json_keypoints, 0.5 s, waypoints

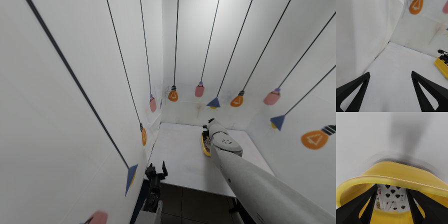R 727 -328 22, -7 5 -100, 14 -99 -6, 62. L 455 132 109, 99 0 -15, 4 -96 28, 89. Base. Camera 153 60 805, 79 0 -61, 0 -100 0
{"right": {"points": [735.8, -333.9, 141.5, 721.7, -287.0, 24.4, 733.0, -368.6, 19.5]}, "left": {"points": [336.7, 132.7, 127.1, 457.4, 79.6, 124.6, 453.4, 184.7, 94.4]}, "base": [0.0, 0.0, 0.000]}

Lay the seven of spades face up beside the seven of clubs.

{"right": {"points": [735.6, -335.3, 141.0, 721.7, -288.6, 23.8, 732.7, -370.0, 19.0]}, "left": {"points": [336.7, 132.8, 126.9, 457.3, 79.6, 124.5, 453.5, 184.7, 94.3]}}
